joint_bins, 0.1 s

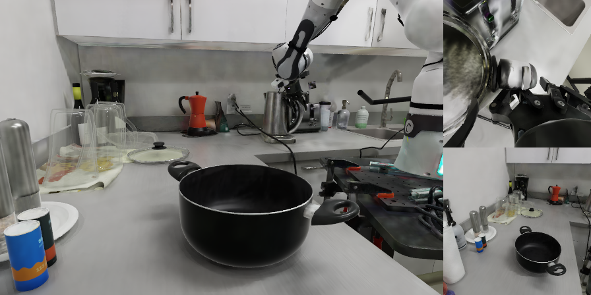R joints -53 39 -16 -97 -28 140 -103, 205 -684 160, -38 -32 -87, -82 55 16, 51. Camera 427 687 282, 13 -96 -23, -99 -13 0

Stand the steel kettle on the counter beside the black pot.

127 129 128 129 128 128 127 150
